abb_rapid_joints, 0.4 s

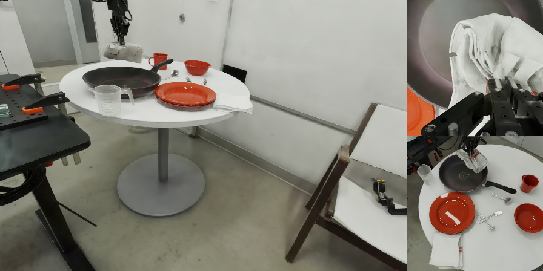R joints 2 13 7 -130 -4 144 20, 525 90 182, -1 -1 -100, 13 99 -1, 9. Camera 29 -756 340, 69 50 -53, 64 -76 11
MoveAbsJ [2.4,13.5,7.1,-130.4,-4.0,143.8,20.4], vmax, fine, tool0;
g_MoveTo 9.3;

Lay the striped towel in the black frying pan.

MoveAbsJ [-0.3,14.3,5.2,-137.5,-4.4,152.2,16.1], vmax, fine, tool0;
g_MoveTo 0.2;
